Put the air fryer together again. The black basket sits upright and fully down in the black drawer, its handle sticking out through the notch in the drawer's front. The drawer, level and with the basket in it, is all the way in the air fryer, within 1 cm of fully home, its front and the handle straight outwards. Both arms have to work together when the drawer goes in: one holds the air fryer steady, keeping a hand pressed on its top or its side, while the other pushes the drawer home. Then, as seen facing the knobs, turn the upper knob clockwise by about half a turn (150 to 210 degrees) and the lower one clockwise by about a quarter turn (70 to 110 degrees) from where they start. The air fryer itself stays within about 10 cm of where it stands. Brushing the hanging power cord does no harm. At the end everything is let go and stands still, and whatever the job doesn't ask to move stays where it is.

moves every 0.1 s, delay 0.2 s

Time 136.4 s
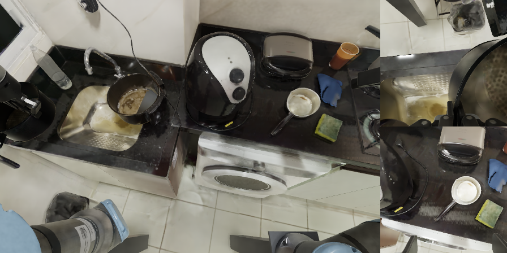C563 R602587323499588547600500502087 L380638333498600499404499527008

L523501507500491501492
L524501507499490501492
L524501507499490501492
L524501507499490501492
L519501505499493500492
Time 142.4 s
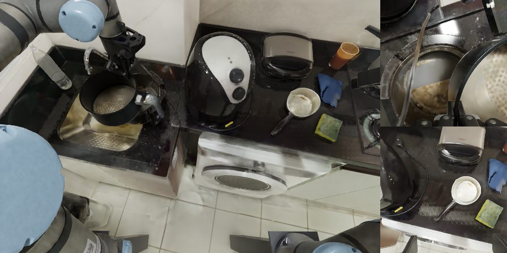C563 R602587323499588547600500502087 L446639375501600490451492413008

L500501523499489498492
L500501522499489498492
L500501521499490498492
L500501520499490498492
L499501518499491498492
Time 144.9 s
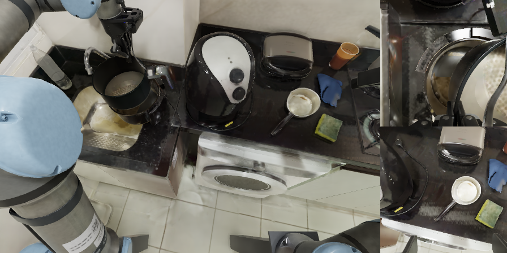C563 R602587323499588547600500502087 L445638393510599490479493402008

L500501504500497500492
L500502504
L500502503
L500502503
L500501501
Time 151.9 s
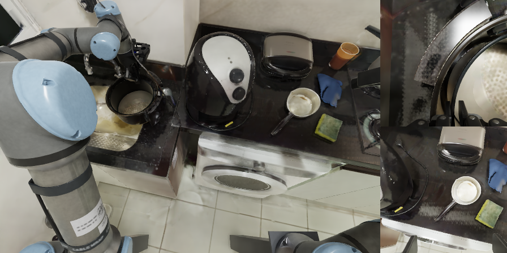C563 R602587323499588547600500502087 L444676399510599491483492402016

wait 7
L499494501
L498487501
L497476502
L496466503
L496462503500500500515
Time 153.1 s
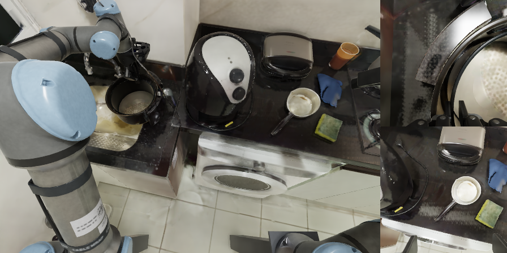C563 R602587323499588547600500502087 L444674399510599491483493402014

L496460504500500500515
L496465503500500500524
L497471503500500500524
L497480502500500500513
L498488501500500500509
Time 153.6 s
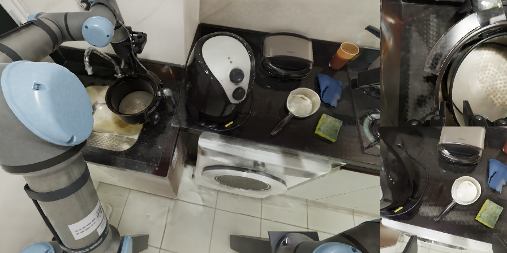C563 R602587323499588547600500502087 L443663400510599491483493402029

L499494500
L499497500
hold
hold
hold
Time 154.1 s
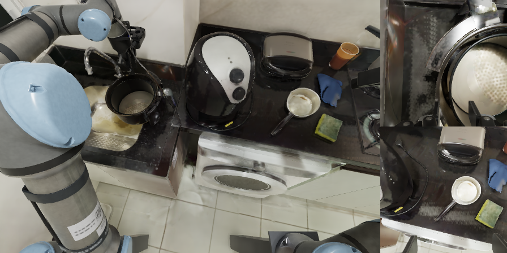C563 R602587323499588547600500502087 L442660400510599491483493402038

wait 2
L503501499500503500500
L511502498501510500500
L523504496503521501500
L537506493506533502500
L548508490507544503500
L555509487508551503500
L558509485509555504500
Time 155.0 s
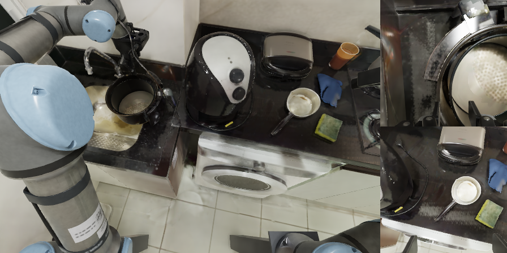C563 R602587323499588547600500502087 L448661399508599492465495407038

L557508484508554504500
L551507485507548504500
L540505487505537503500
L527504491503525502500
L516502494502514501500
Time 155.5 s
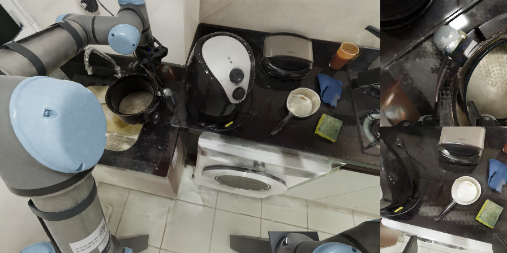C563 R602587323499588547600500502087 L464663395501600498422500438038

L509502496501507501500
L505501498501503500500
L503501499
L502501499
hold
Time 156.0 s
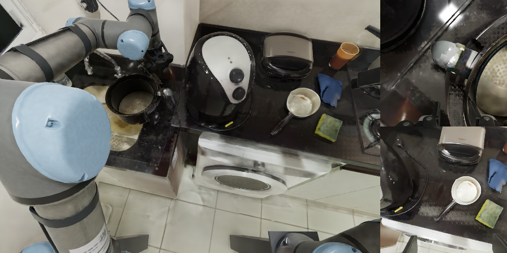C563 R602587323499588547600500502087 L468663394500600500415500447038

hold
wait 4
L498501501499500499500
L496501501499500497500
L494503502498500494500
L491504504498500492500
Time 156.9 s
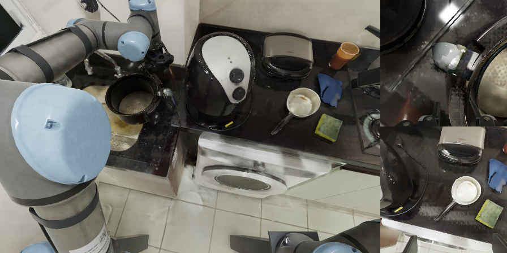C563 R602587323499588547600500502087 L468663394501600500415501448038

L492509503498500493500
L494513502498500495500
L496515501499500497500
L498517501
L499517500
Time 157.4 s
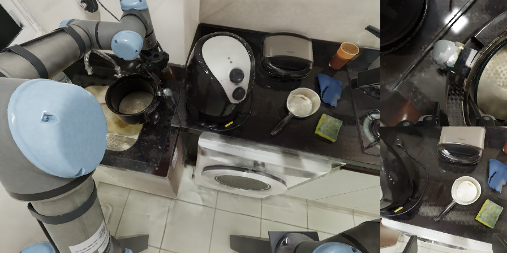C563 R602587323499588547600500502087 L466665394507600498415505448038

L499516500
L499515500
L499514500
L499513500
L499512500
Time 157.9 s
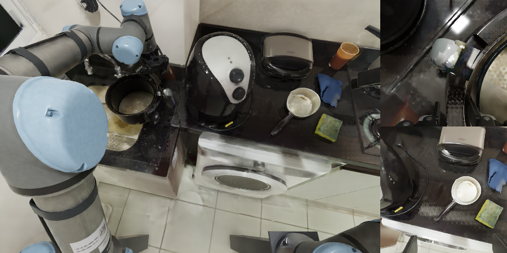C563 R602587323499588547600500502087 L466669394508600499415506448038

L499511500
L500511500
L500510500
L500509500
L500509500
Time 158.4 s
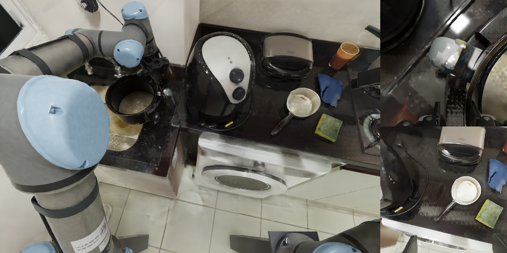C563 R602587323499588547600500502087 L467672394508600499415506448038

L500508500
L500507499
L500507499499500500495
L500506499499500500495
L500507499499500500495
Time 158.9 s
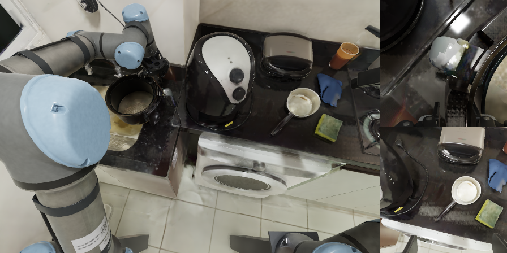C563 R602587323499588547600500502087 L467673395508600499415506448038

L500507499
L500507499
L500507500
L500507500
L500507500
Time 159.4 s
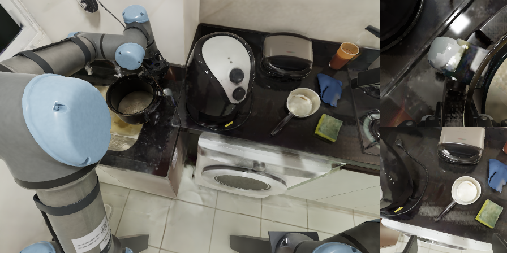C563 R602587323499588547600500502087 L467675394508600498415506448033

L500507500
L500506499
L500506499500500500467
L500505499500500500467
L500504499499500500467
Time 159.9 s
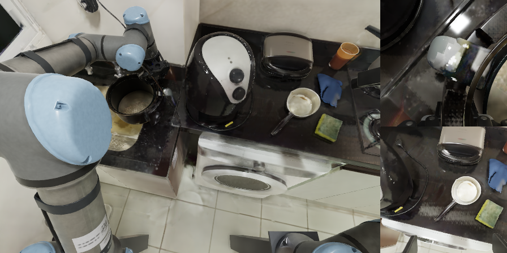C563 R602587323499588547600500502087 L467676395508600498415506448033

L500503499
L500503499499500500469
L500503499499500500469
L500503499499500500469
L500503500
L499503500
L499503500
L499503500
L499503499
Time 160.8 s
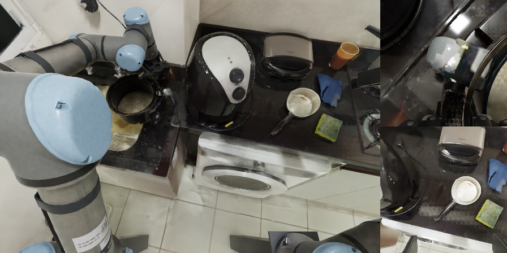C563 R602587323499588547600500502087 L467676394508600498415506448031

L499503499
L499503499
L499503499
L499503499
L499503499
L499503499
L499503499
L499501499
L499499499
L499494499
L499488498
L499479494500500501490
L499470491501500502490
L500462485502500504490
L500456478502500505490
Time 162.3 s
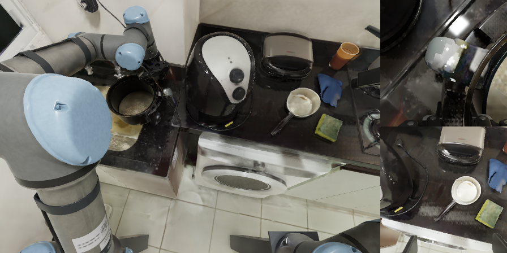C563 R602587323499588547600500502087 L467674393508600497415505448030

L500457475502500506490
L500458473502499506490
L499465478502499505490
L499471482502500504490
L499480488501500503490
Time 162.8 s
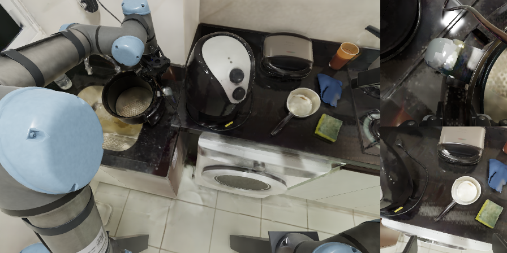C563 R602587323499588547600500502087 L467662387503600499415502447030

L499487493
L500492496
L500495498
L500497499
L500497500
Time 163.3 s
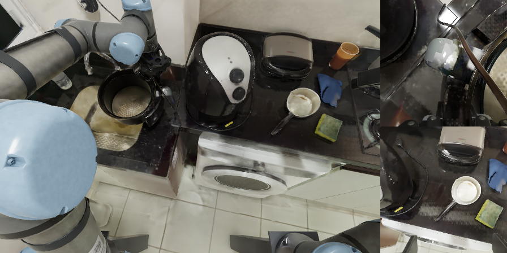C563 R602587323499588547600500502087 L467657384500600499415500447030

hold
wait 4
L502503505
L504505510498500499490
L506508514497500499490
L508512516495500498490
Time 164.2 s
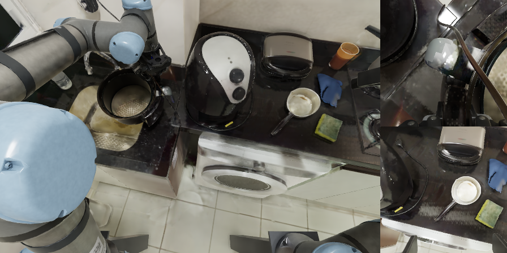C563 R602587323499588547600500502087 L467656384500600500415500447030

L508513518495500498490
L509513519495500498490
L507511515496500498490
L507511516495500498490
L507511516495500498490
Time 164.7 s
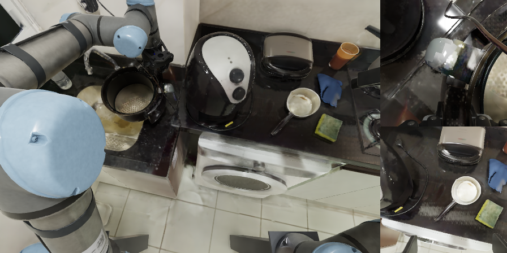C563 R602587323499588547600500502087 L469659389502600495415499447030

L508512517495500498490
L508513517495500498490
L506512515496500499490
L506513513496500499490
L505513512496500499490
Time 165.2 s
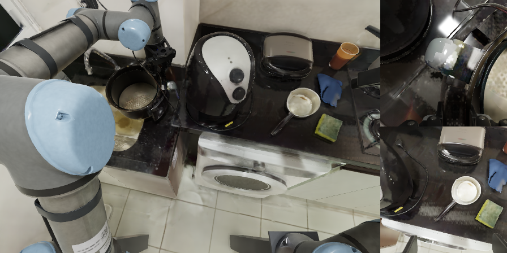C563 R602587323499588547600500502087 L472662394504600491415498447030

L505513510497500499490
L504513509497500499490
L503511507
L502512504
L501512502
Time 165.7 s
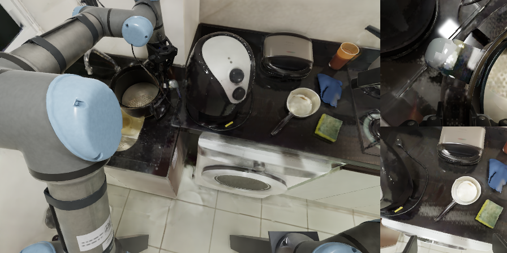C563 R602587323499588547600500502087 L473665398505599488415498447030

L501512501
L500512501
L500512500
L500510499
L500510499
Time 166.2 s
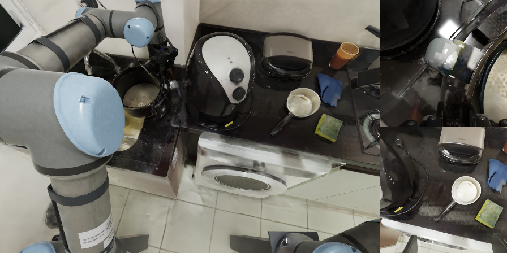C563 R602587323499588547600500502087 L473667398505599488415498447030

L500509499
L500509499
L500509499
L500509499
L500509499
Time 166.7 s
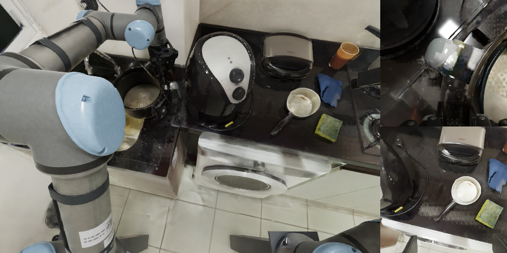C563 R602587323499588547600500502087 L473669398505599488415498447030

L500509499
L500508499
L500508499
L500508499
L500508499
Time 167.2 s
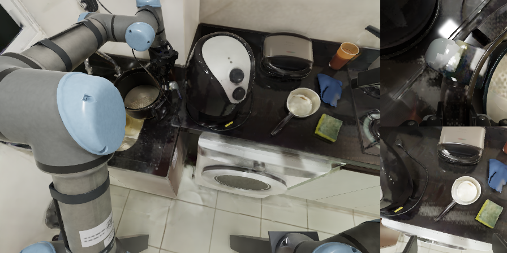C563 R602587323499588547600500502087 L473671398505599488415498447030

L500508499
L500508499
L500508499
L500508499
L500507498
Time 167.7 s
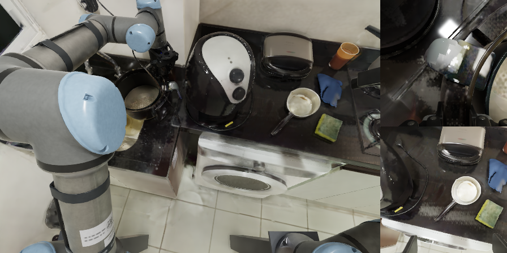C563 R602587323499588547600500502087 L473672399505599488415498447030

L500506498
L500505498
L500504499
L500504499
L500503499
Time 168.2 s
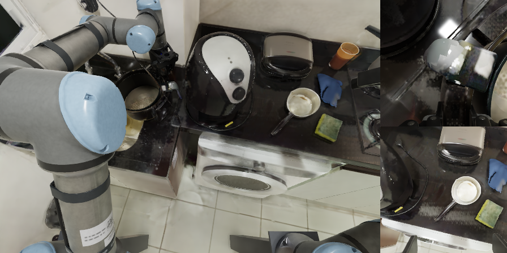C563 R602587323499588547600500502087 L473673398505599487415497447030

L500503499
hold
hold
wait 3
L500499500500500500514
L500499500500500500508
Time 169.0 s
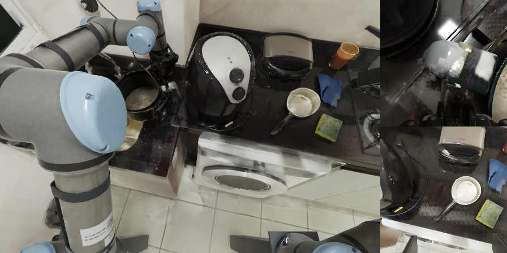C563 R602587323499588547600500502087 L473674398505599487415497448030

L500499500500500500508
L500499500500500500508
L500499500500500500506
hold
hold
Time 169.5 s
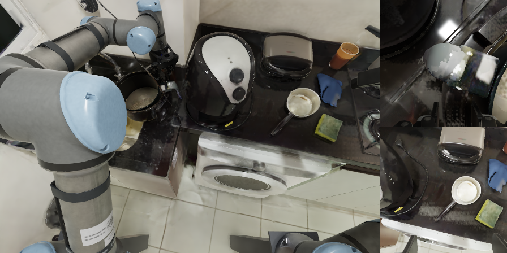C563 R602587323499588547600500502087 L473674398505599487415497448038

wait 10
L499502501501499501500
L499504501503499501500
L499506501504499502500
L499507500504499502500
L500507500504499502500
L500507499504499502500
